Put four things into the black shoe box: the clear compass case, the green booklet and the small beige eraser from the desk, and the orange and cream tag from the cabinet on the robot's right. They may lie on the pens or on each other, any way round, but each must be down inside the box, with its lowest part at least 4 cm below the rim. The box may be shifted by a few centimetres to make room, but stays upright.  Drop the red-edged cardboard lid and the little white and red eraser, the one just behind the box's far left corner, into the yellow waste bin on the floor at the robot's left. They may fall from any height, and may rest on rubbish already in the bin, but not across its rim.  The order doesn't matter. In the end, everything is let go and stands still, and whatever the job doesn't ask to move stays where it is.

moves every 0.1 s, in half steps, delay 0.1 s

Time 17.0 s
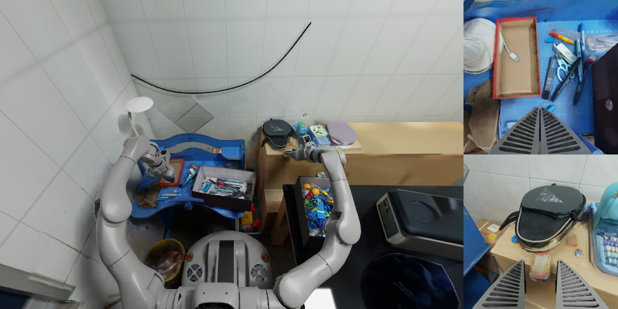C547 R578717455476565572595500532051e588691323 L403734417503597524600499492000e400640323

hold
L499510498501496502509
L498520496501492502509
L501528497502488499525
L498532496502486499520
L498530496501488502510e503492494
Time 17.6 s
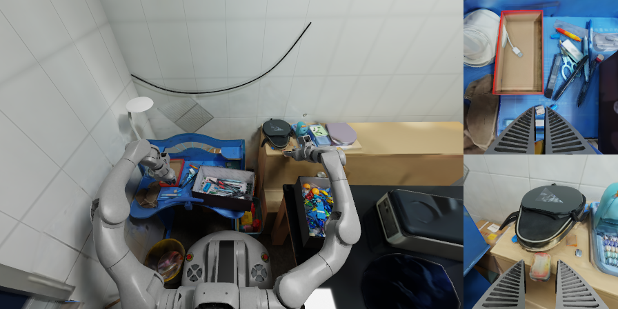C547 R578717455476565572595500532051e588691323 L402740416501597524600499500023e400639322

L499524498501490502516
L502520499500492500515
L502516499500492500509
L500514500500494500500e479504495
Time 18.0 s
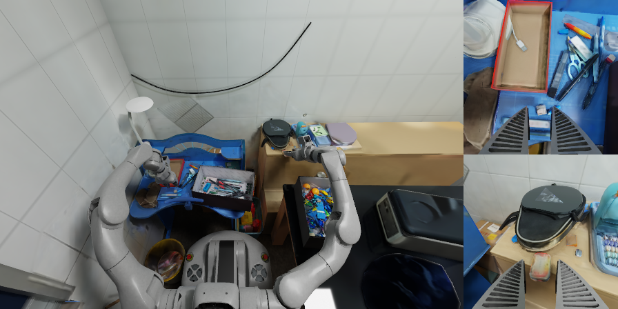C547 R578717455476565572595500532051e588691323 L401745415498597524600500506038e400638321

L500512500502496499500e472506495
L503516496501496497500
L501514497500496500506
L499510498500494500506
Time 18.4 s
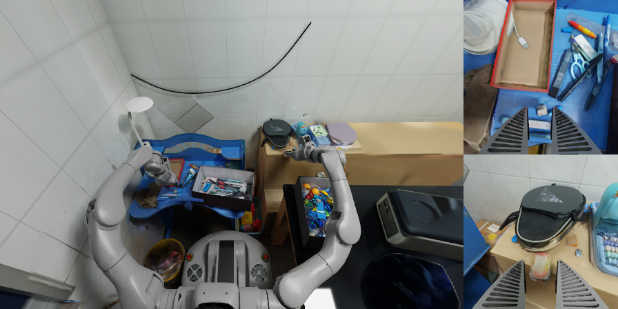C547 R578717455476565572595500532051e588691323 L401747415498597525600500509041e397639320

L499510498e471512498
L502506499e472512499
L504510498
L504506498
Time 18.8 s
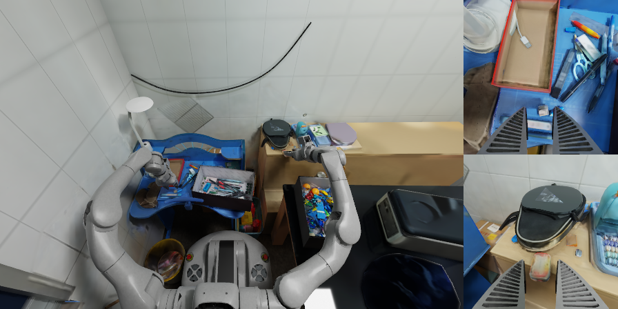C547 R578717455476565572595500532051e588691323 L401748415497597525599500510043e394640320

L504502500
L504502500
L504504500
L503502501
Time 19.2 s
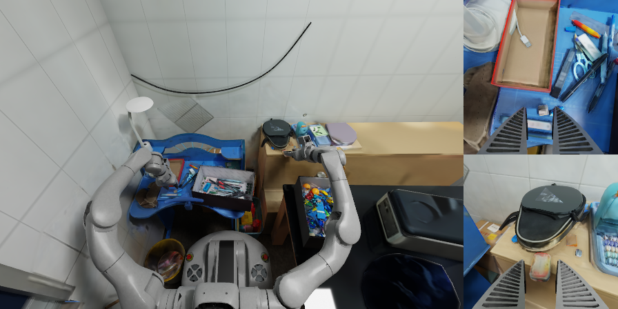C547 R578717455476565572595500532051e588691323 L401748415497597525599500510043e393640320

hold
hold
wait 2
L499502503
L500506504
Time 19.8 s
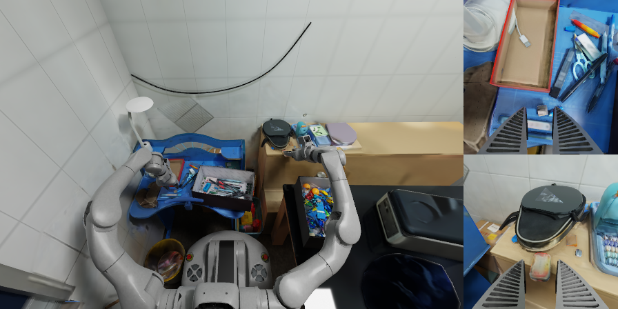C547 R578717455476565572595500532051e588691323 L401748415497597525599500511043e393641321

L500510504500500500495
L501510506500500500495
L500510509
L500506509
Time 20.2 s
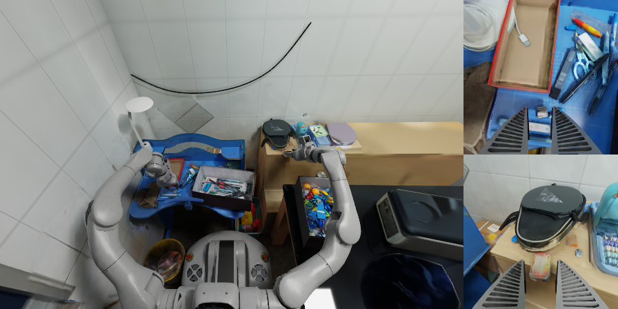C547 R578717455476565572595500532051e588691323 L401750416497597524599500511038e393642322

L499506507500500500495
L502508508500502500495e491510505
L501512506e489510506
L494514501
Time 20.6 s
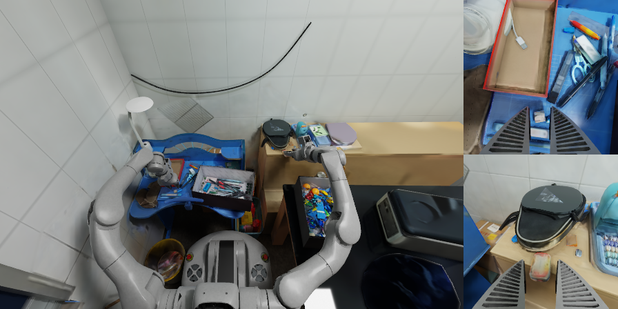C547 R578717455476565572595500532051e588691323 L402751417498597525599499510033e393643323

L495510503
L498508505
L501510506
L500508504501500502495
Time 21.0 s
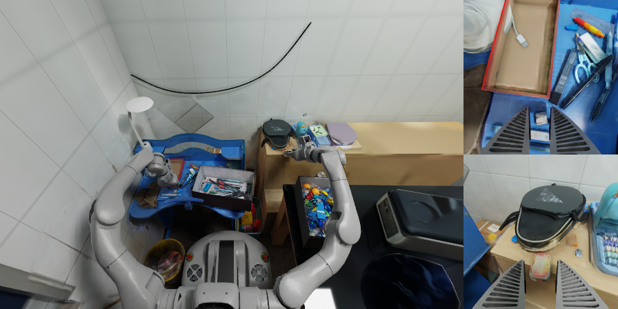C547 R578717455476565572595500532051e588691323 L402753418498597524599500510033e393644324

L500508504501500502495
L498508501
L496508502e488506500
L498508501e487508501
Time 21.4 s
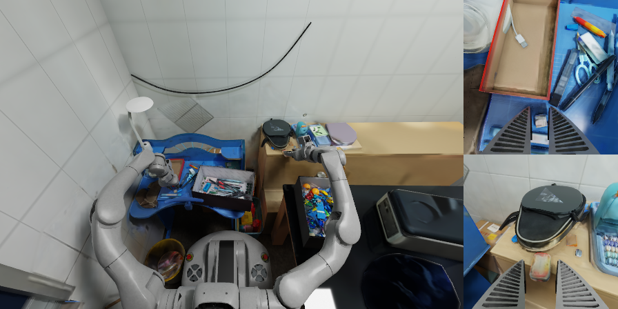C547 R578717455476565572595500532051e588691323 L402754419497597525599500510028e393645325

L496512497
L497510499
L498506501
L498506501
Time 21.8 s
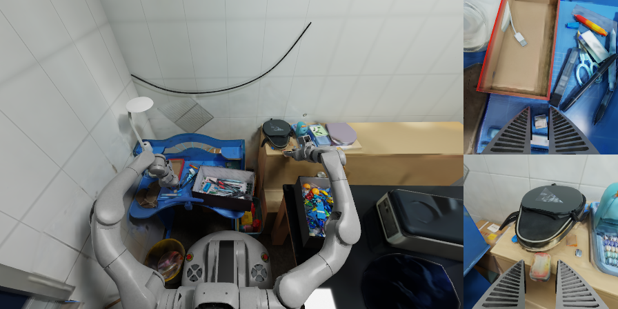C547 R578717455476565572595500532051e588691323 L402756418497597524599500511028e391646325

L498508501
L500508500
L500508500
L500500500
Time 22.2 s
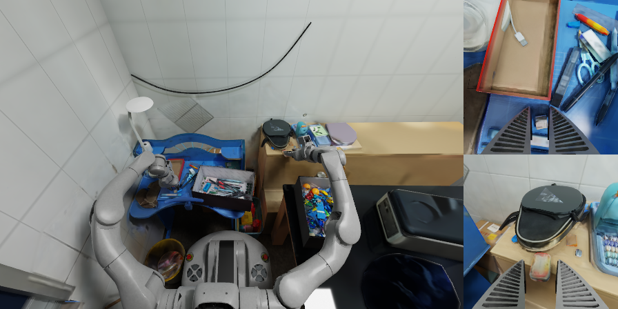C547 R578717455476565572595500532051e588691323 L401756418497597525599500510028e391646325

hold
L499500498
L499498498
hold
L500498491
L502496483
L500496488500500500495
L499498498500500500495
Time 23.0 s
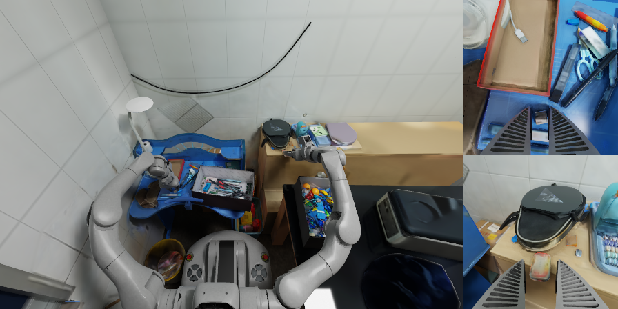C547 R578717455476565572595500532051e588691323 L402756416497597524599500510025e390645323

L497500499500500500490
L497500499500500500490
L499500498500500500491
L499500498500500500491
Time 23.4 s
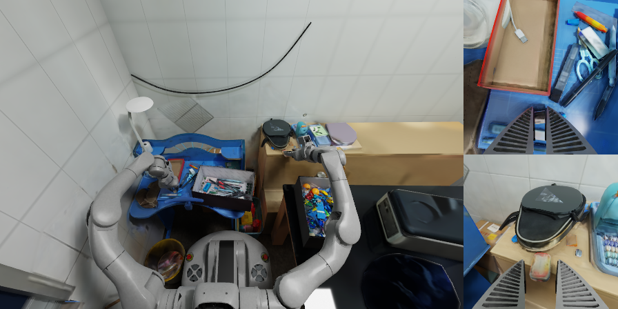C547 R578717455476565572595500532051e588691323 L402756416497597524599500510018e390645323

L499500498500500500495
L500500500500500500495
L499488503500500500495
L500476504500502500505
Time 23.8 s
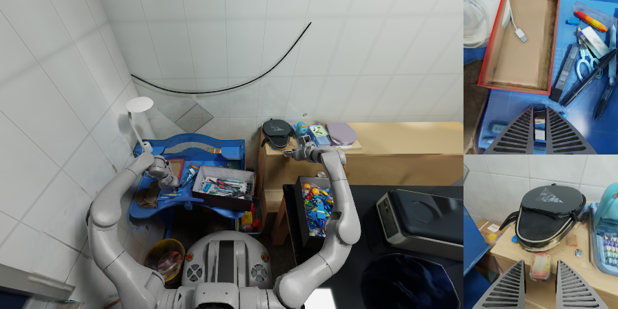C547 R578717455476565572595500532051e588691323 L402755416497597524599500510018e390645323

L503452505501508502500
L506434506500514500500
L506428506500516500500
L502434504500518500500
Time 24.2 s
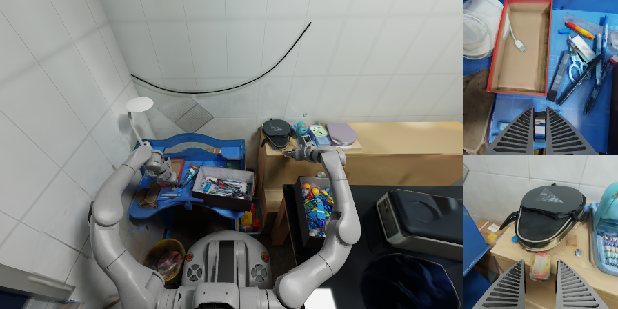C547 R578717455476565572595500532051e588691323 L402743417499597525600500503018e393643323

L504450503500514500500
L500468500500510500500e528490505
L503484501e522492502
L503488501
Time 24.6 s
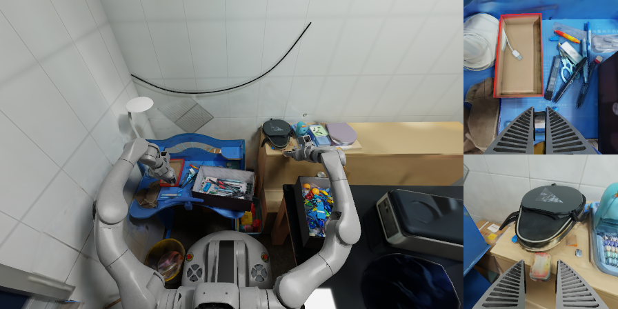C547 R578717455476565572595500532051e588691323 L402736418501597525600500495018e396642324

L503496501
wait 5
R497502504
R498502508498502501500
R497504511498506501500
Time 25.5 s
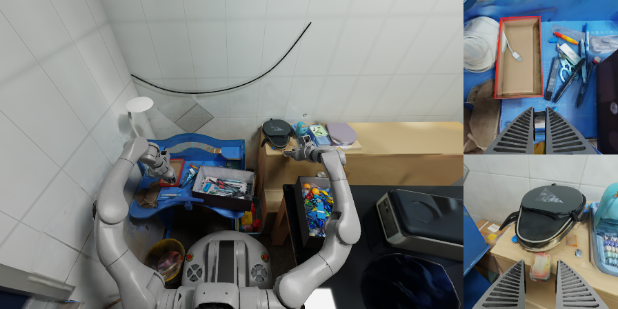C547 R578717455476565572595500531051e587691324 L403736418501597525600500494018e397642324

R497506511499506498500
R493508508500504500500
R491508505498504501500
R493510504498504501500
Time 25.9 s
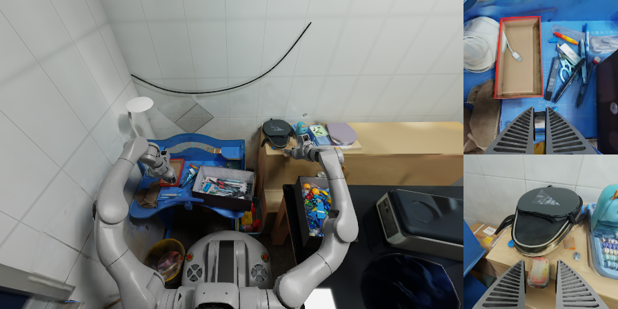C547 R578717458480565573596499527051e586691325 L403736418501597525600500494018e397642324

R492510507498504501500e498492501
R493512508498506501500e498492501
R500490512
R496498509500502500500
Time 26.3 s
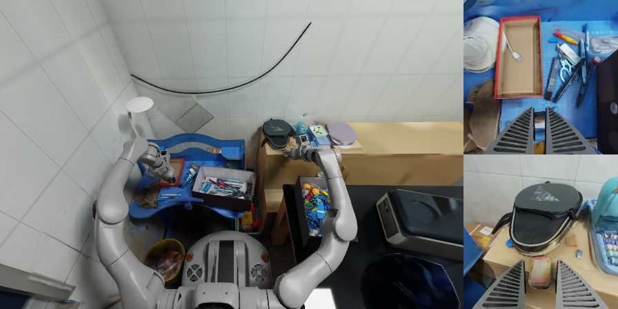C547 R577719459482565573597500524051e586691326 L403736418501597525600500494018e397642324

R495504507500504500500
R497508506
R496516500
R497518499
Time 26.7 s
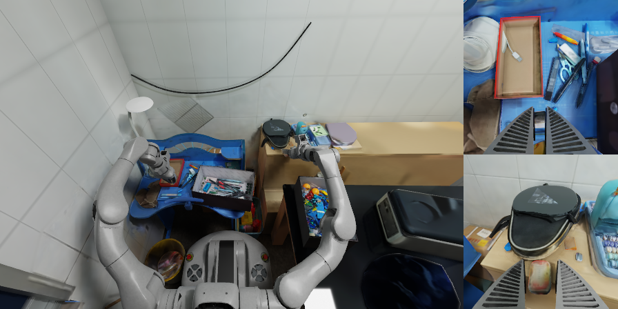C547 R577720460483565574597500522051e585691326 L403736418501597525600500494018e397642324

R497514499e509498491
R498510501e510496490
R502496504
R501504502
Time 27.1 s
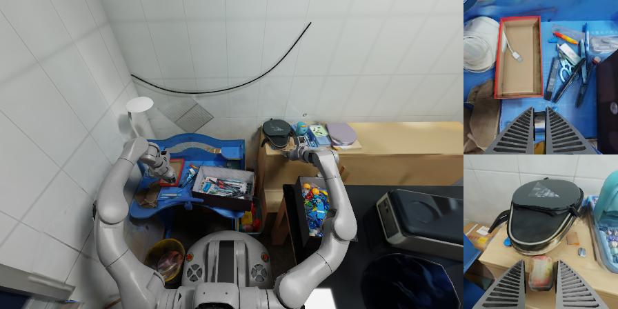C547 R576722460483565574597500522051e586692325 L403736418501597525600500494018e397642324

R500512500
R500516500
R500516500
R499516498
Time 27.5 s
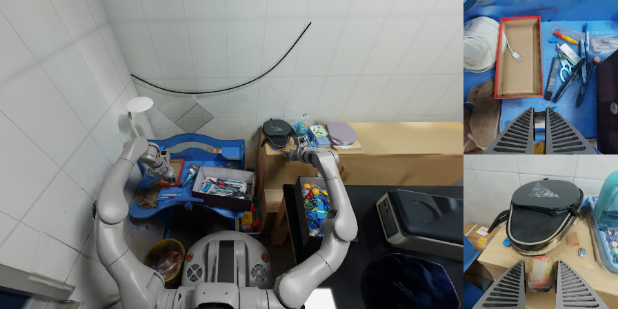C547 R576723460483565574597500522051e587692324 L403736418501597525600500494018e397642324

R497516499
R500500500
R500500500500500500500
hold
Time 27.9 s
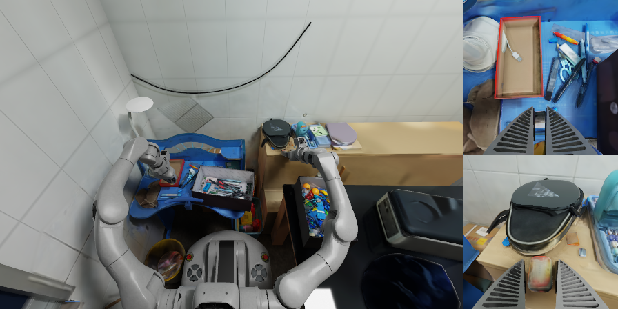C547 R577723460483565574597500522051e587693324 L403736418501597525600500494018e397642324

hold
R500504500
R498506501
R498504501500500500495
R499504498500500500495
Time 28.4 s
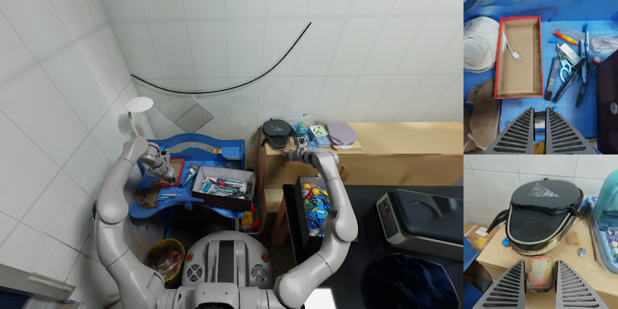C547 R576724460483565574597500522049e587693324 L403736418501597525600500494018e397642324

R500504500500500500490
R502504499500500500490
R502504499500500500490
R504504498500500500492
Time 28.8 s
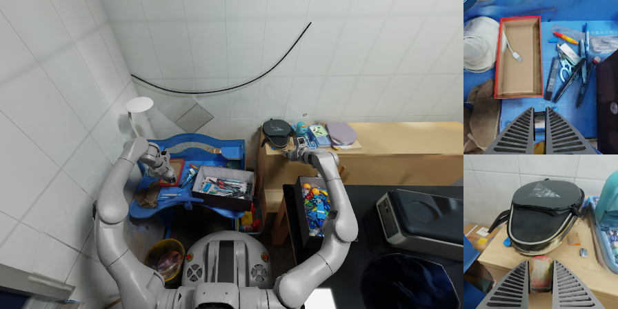C547 R576724460483564575597500523035e587693324 L403736418501597525600500494018e397642324

R502504499500500500494
R502504499497500499495
R502504499497500499495
R502504499499500498505
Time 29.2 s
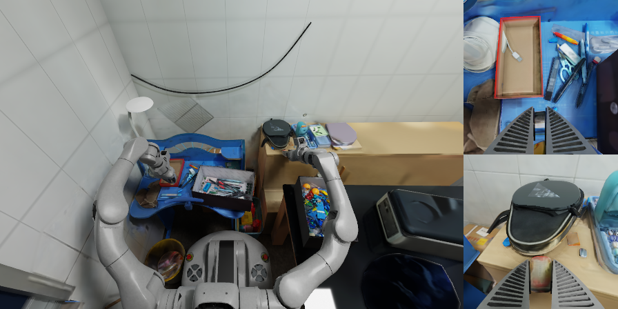C547 R576724461483565574597500523035e587693324 L403736418501597525600500494018e397642324

R501504497
R501496497
R502488495
R504474486
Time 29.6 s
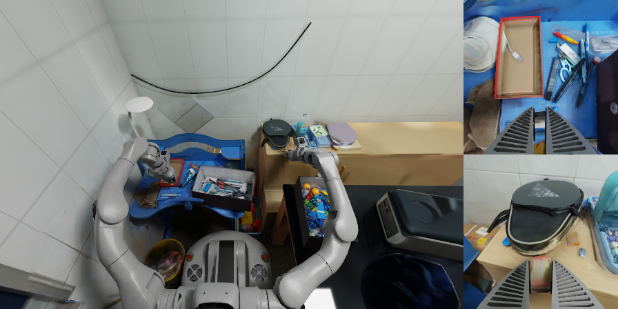C547 R576723460483565574597499523035e587692324 L403736418501597525600500494018e397642324

R504458482
R506448474
R507440467
R504444470
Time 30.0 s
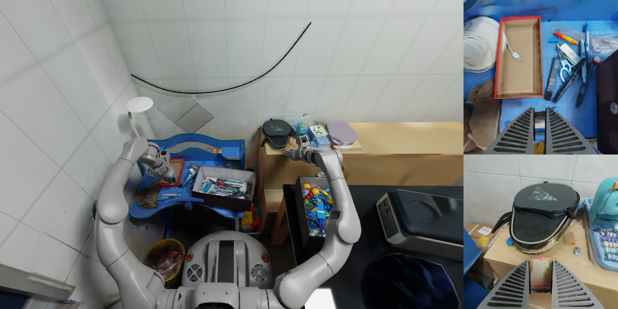C547 R578716455484566574597499522035e588689322 L403736418501597525600500494018e397642324

R501454477
R498472488e508480486
R498484496e506484490
R502476504
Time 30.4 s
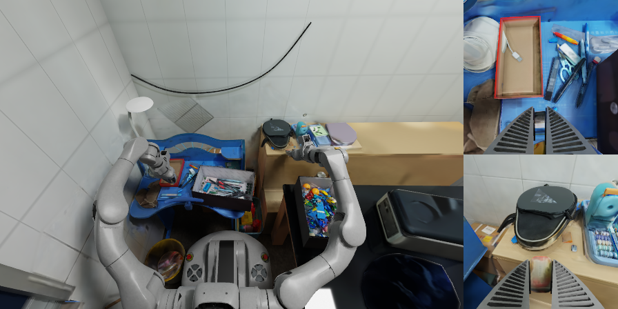C547 R578712451483566573597499523035e590686320 L403736418501597525600500494018e397642324

R497482504
R497492504
R497492504
R498494501
